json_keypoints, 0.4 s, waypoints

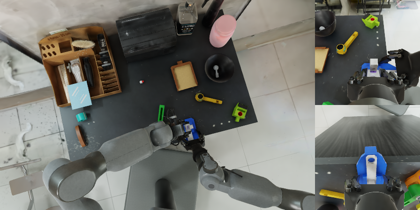R 442 -50 18, 53 21 -82, -38 93 0, 72. L 465 -40 63, 21 -51 -83, -92 -39 1, 37. Camera 421 114 1150, 12 1 -99, 14 -99 1
{"right": {"points": [378.5, -75.4, 117.0, 459.2, -92.5, 18.3, 424.2, -7.0, 18.1]}, "left": {"points": [439.3, 21.5, 162.3, 438.6, -51.4, 62.8, 491.1, -29.1, 62.5]}}

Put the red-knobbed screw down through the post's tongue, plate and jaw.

{"right": {"points": [365.2, -78.5, 135.0, 445.7, -93.9, 35.9, 409.1, -8.9, 36.2]}, "left": {"points": [421.2, 125.0, 281.9, 420.5, 52.1, 182.4, 473.3, 74.5, 182.1]}}
